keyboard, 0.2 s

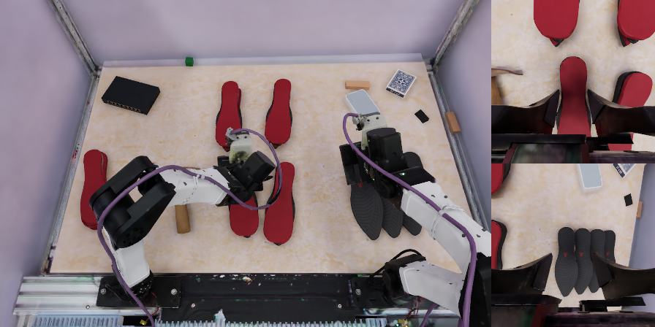R 286 846 459, 5 69 72, 97 -20 12, 88. L -45 932 471, -5 69 72, 100 -1 7, 62. Camera 956, -3 87 49, 100 3 0

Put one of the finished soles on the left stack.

L> a3 r30 s1 x32
